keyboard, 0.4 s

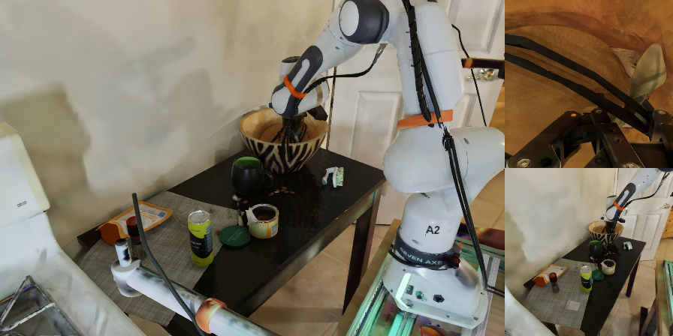R 137 716 1292, 6 99 10, 15 9 -98, 33. Camera 778, -1 52 86, 100 1 0

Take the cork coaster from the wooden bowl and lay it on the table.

> d4 r2 w8 i5 l2 x10
